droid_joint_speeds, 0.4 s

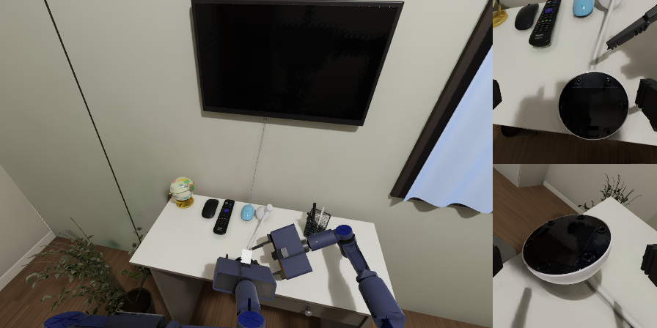R joints -71 92 93 -59 65 94 -133, 462 -61 75, -13 93 -35, 85 28 44, 82. L joints 46 100 4 -83 8 97 -79, 431 0 132, 79 6 -61, -10 -97 -23, 82. Base. Camera 40 -3 783, 80 -2 -60, -2 -100 1

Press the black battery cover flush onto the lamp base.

done
